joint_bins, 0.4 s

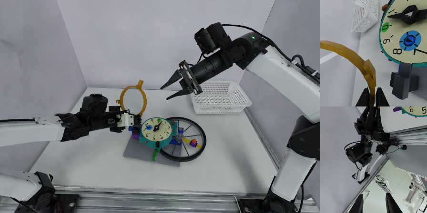R joints 47 103 124 -67 -44 95, 204 -11 394, -17 84 -52, -57 -51 -64, 31. L joints -42 72 40 6 2 62, 291 132 194, 64 -62 -45, -61 -7 -79, 6. Camera -174 11 666, 75 0 -66, 2 -100 2

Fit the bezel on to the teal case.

128 128 128 129 129 129 85 122 134 115 173 142 176 0
